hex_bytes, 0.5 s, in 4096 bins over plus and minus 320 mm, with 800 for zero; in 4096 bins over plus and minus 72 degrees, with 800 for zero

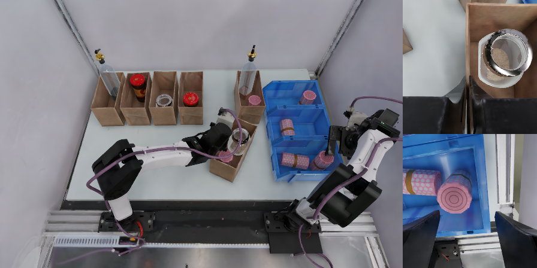R 483 799 382, 4 92 40, 99 2 -15, 77. L 71 829 476, 39 52 76, 89 0 -46, 3. Camera 951, -2 86 51, 100 2 0

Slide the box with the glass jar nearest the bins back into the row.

8008008008008008001B57F778F7CB98F81B726FFF
